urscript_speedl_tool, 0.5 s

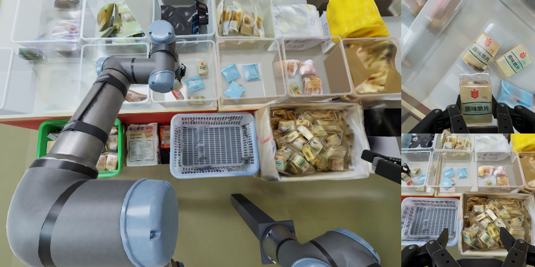R 397 304 16, -4 88 47, 100 0 7, 87. L -106 685 366, -1 100 1, 72 0 69, 49. Camera 728, 3 98 17, 100 -3 0

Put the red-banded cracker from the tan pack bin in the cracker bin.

speedl(in_tool([0.000, 0.000, 0.000, 0.00, 0.00, 0.00]), a=5) # right
rq_move(1) # right
speedl(in_tool([0.104, 0.087, 0.013, 0.08, 0.04, 1.50]), a=5) # left
rq_move(113) # left
